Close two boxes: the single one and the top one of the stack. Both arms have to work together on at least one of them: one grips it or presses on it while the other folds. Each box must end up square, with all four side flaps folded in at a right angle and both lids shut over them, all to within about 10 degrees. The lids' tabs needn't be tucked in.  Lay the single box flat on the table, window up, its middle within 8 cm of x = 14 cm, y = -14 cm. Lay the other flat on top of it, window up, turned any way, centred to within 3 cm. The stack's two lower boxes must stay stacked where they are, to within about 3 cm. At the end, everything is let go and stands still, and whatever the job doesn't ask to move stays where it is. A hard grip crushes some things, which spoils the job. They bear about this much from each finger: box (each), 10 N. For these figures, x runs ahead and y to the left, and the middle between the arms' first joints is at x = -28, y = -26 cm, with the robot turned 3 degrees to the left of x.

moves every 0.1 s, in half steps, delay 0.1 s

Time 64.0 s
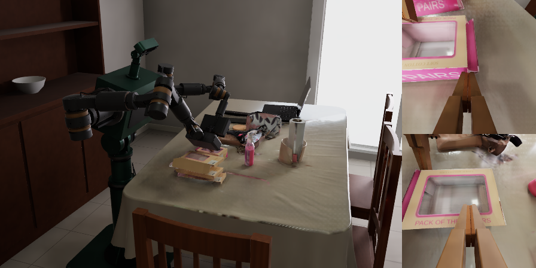C520 R511692714538570561585500448000e463593613 L504697742463571440415500552000e523644862

L489508506
L489510506
L492508506
L494506503
L494508503
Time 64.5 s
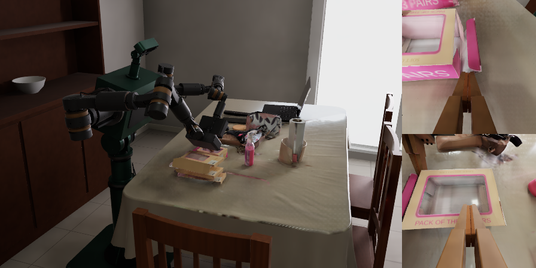C520 R511692714538570561585500448000e463593613 L501699744463571440415500552000e522645864

R500500503 L499500501
L501492499
R503500503 L503490497
R502500504 L501490499
R502500504 L501490499
